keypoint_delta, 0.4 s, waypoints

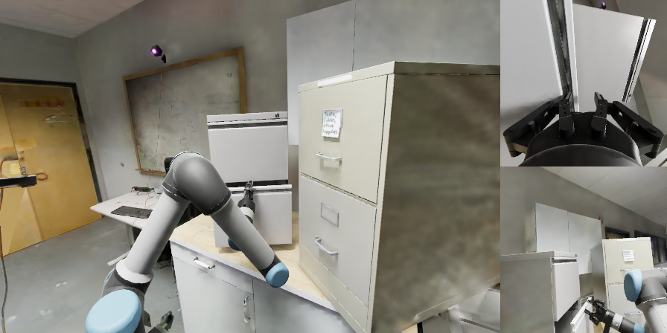R -14 328 952, 17 -36 92, 2 -93 -36, 47. Camera 678, -1 23 97, 100 5 0

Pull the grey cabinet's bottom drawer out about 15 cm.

R499496472501502502500494498
